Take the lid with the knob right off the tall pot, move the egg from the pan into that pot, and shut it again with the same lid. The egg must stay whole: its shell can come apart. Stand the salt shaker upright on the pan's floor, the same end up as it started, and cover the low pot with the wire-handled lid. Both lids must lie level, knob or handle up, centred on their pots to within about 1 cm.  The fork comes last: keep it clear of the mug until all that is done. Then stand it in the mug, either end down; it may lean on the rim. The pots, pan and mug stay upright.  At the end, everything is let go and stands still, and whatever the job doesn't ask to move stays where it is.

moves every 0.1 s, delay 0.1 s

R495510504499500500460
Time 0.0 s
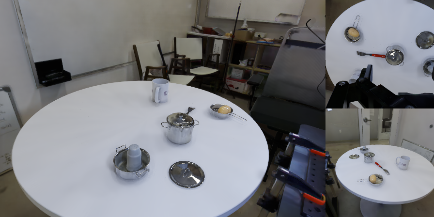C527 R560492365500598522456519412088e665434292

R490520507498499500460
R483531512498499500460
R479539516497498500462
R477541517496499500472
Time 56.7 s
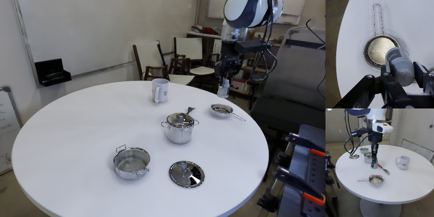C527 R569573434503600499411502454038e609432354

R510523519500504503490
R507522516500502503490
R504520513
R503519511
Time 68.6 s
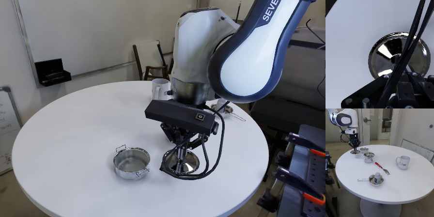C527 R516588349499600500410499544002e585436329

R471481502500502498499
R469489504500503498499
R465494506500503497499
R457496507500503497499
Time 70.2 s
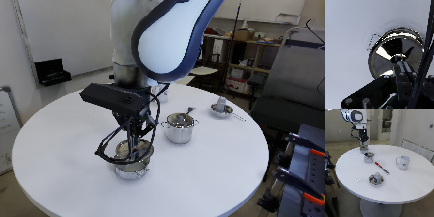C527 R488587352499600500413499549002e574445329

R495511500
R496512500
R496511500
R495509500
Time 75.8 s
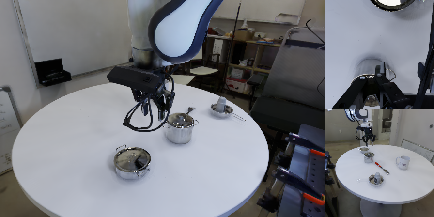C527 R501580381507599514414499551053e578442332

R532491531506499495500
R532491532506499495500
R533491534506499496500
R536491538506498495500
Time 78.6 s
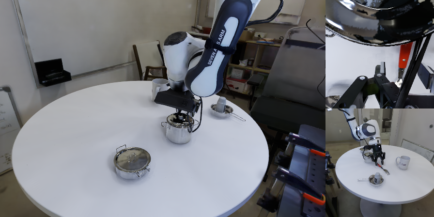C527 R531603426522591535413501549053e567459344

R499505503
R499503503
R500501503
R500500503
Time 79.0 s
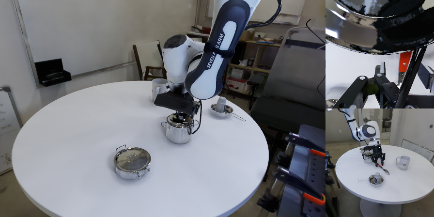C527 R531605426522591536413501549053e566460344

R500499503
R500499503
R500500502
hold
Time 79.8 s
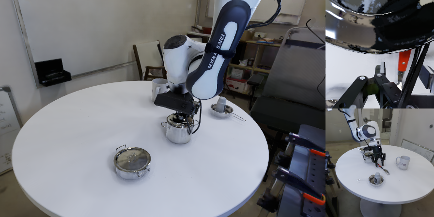C527 R531605427521591536413500550053e566460345

hold
R500499500500500500460
R500499500500500500460
R500499500500500500460
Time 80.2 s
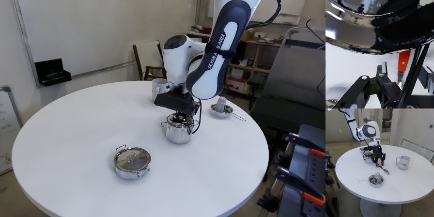C527 R531605427521591536413500550039e566460345

R500499500500500500462
R500499500500500500472
R500499500500500500481
R501497500500500500487
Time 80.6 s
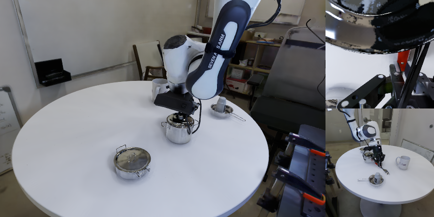C527 R531605427521591536413500550014e566460345

R501495500500500500487
R501486500500500500487
R500476500
R499460501498501502490
R499447503496502503490
R497440506491505507490
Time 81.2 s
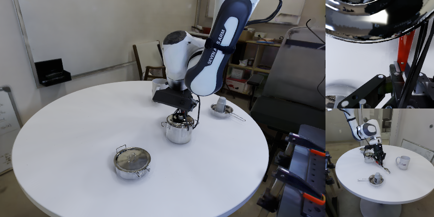C527 R528599428519591537414498551014e570456346

R494439507486507511490
R490443508481508514490
R485447511480508516490
R480451513480508516490
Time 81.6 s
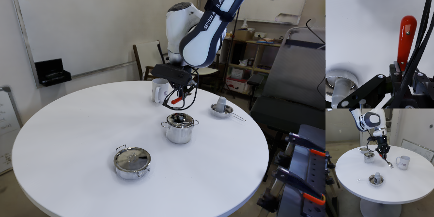C527 R525582434510597524419493558014e580448351

R476456514480508517490
R471460514480508517490
R468462514479507517490
R466463515479507517490
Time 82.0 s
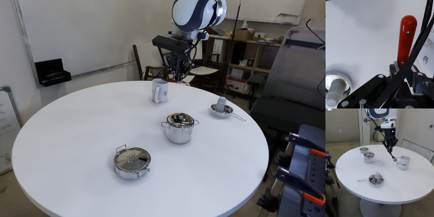C527 R519569441494600507427491568014e588445358

R464464517480507518490
R462467519480507518490
R460469520480507518490
R458471522480507519490
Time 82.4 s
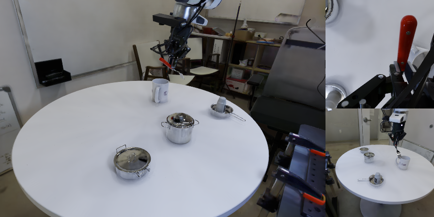C527 R512556448478597492436492576014e592448365

R456471523480507520490
R456476523482506519490
R459481520484504517490
R462486516486503514490
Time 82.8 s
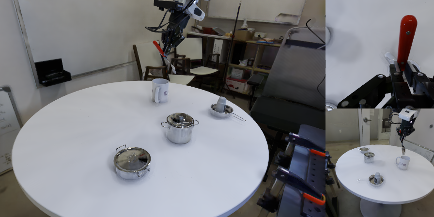C527 R504547457461590480445495583014e593455373

R467491509489502511490
R469497506490502510490
R471501503491502509490
R473503501491501508490
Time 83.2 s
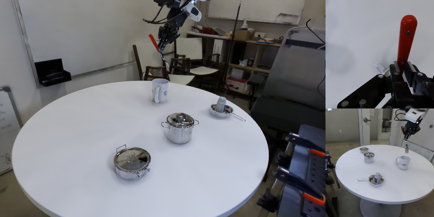C527 R499546462453585475448496585014e593462379

R476503500491501508490
R478502499492501507490
R481503496493501506490
R483504494494500506490
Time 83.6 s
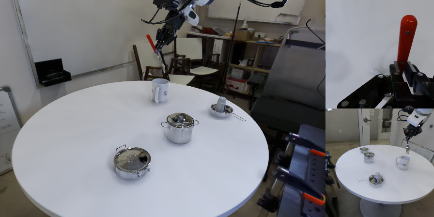C527 R497548464450582473450498586014e592468382

R484505491494500506490
R485503490495499505490
R486501490495499504490
R486499491496499504490
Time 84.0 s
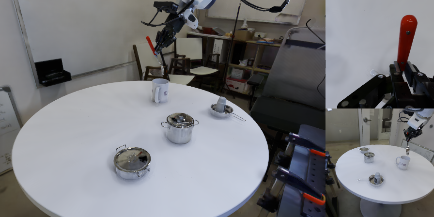C527 R496550465448581472451499587014e592470383

R486497490496499504490
R486497490496498504490
R487497490496498504490
R489498492497499503490
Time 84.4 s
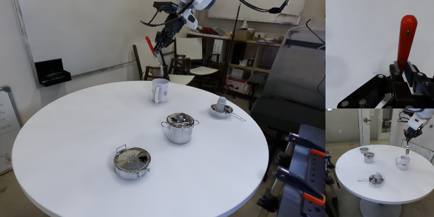C527 R495549463447579470451500587014e592471384

R492500495
R496500497
R498500498
hold
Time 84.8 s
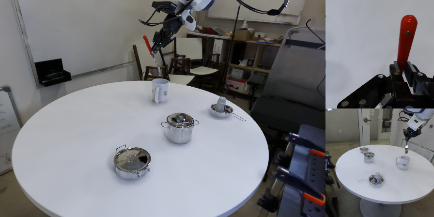C527 R493549462445577468450501587014e592472384

hold
hold
R502501500
R502501500
R502501500
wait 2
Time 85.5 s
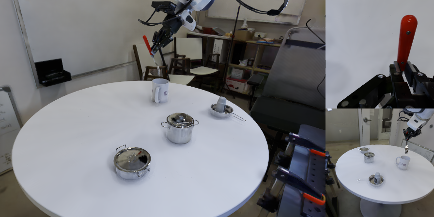C527 R493549462445577468450500587014e591472384

hold
hold
R500507502
R500514505
R503527506
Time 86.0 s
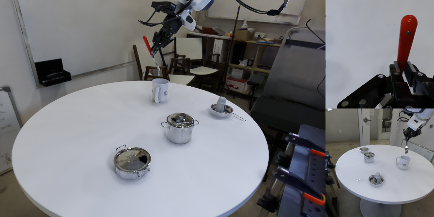C527 R493550462446578468450501587014e591473384

R504538508
R505546510
R505550512
R503537511
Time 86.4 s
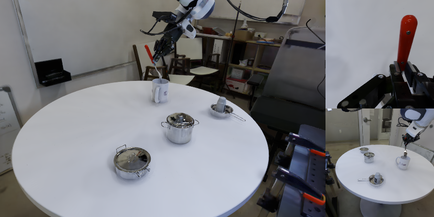C527 R495562462447578467449502586014e591477385

R502530511
R502525512
R501521511
R501520511
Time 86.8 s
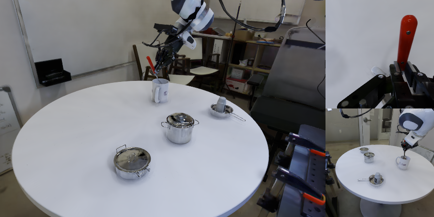C527 R497571463447578467449502586014e590482387

R500517510
R499513510
R498509509
R497506509
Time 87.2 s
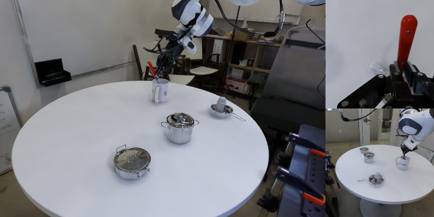C527 R498576464447578467449502586014e590484388

R497503509502501502539
R497502508501501502539
R498500507501501502536
R500500506501501502527
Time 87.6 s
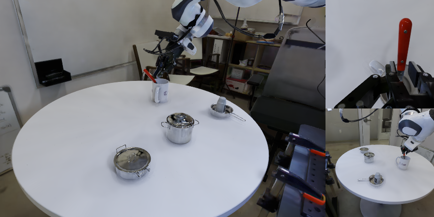C527 R498576464447578467449502586035e590485388

R504495508501501502518
R509489510501501502509
R516477513
R522466514
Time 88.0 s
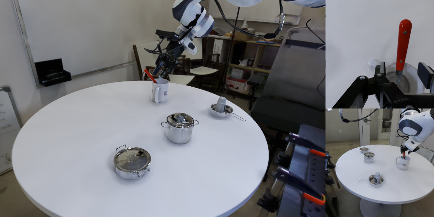C527 R499575466447578468449500586053e592484388

R523458512500501501536
R523454508499500500536
R519459503499500500532
R515465499498500499523
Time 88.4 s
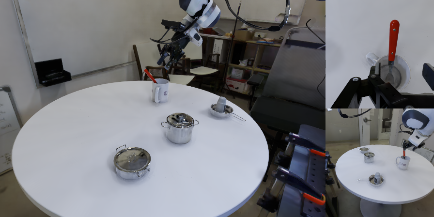C527 R505563471445578469450498586075e594480388

R511475497498500499514
R509482495
R508490495498501498500
R507495495498501498500
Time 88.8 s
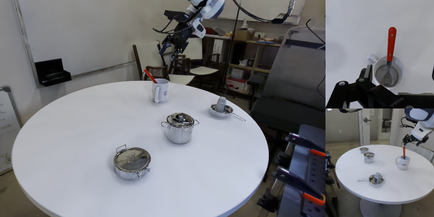C527 R506556472445577469449497586088e596477388

R507498495498502498500
R507499495498502498500
R507498496498502498500
R507497496498502498500
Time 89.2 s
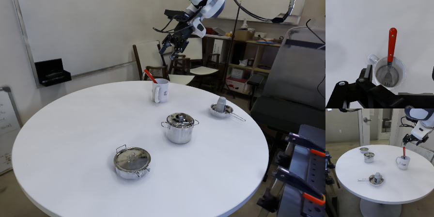C527 R506556471445577469449498586088e596476388

R506497497
R504498498
R502499498
hold
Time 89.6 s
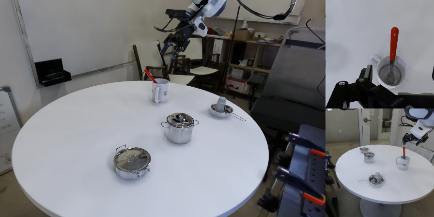C527 R508555471445577468450500587088e597474387

hold
R499502501
R499501502
R499501503
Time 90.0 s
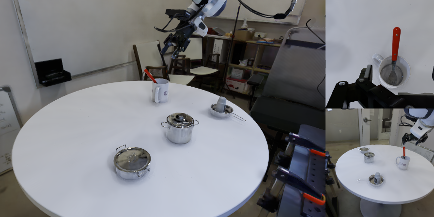C527 R508555470446578468450501586088e597474387

R499501503
R499501503
R498501502
R498501502
R498501502
R499501502
R499502502
R499502501
R499502501
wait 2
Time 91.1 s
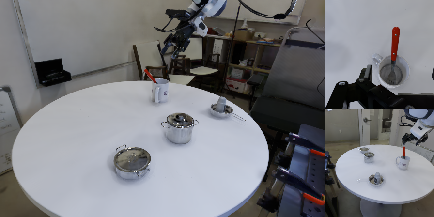C527 R508555470446578468450500587088e597474387

hold
hold
hold
hold
hold
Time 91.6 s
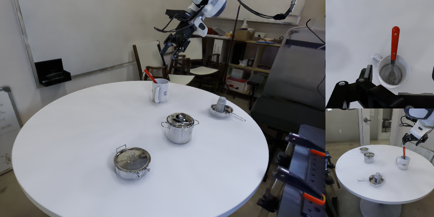C527 R508556471445578469450500587088e597474388

hold
hold
hold
hold
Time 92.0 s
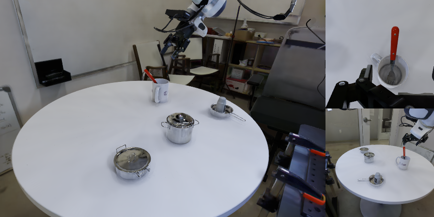C527 R508556471445578469450500587088e597474388

hold
hold
hold
hold
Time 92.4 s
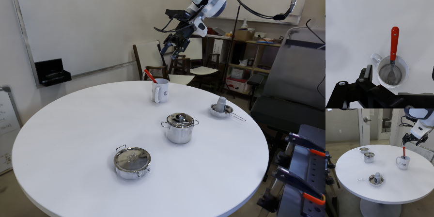C527 R507556471445578469450500587088e597474388

hold
hold
hold
hold
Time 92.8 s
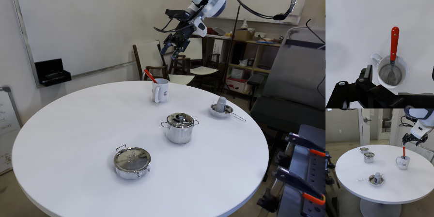C527 R507556471445578469450500587088e597474388

done
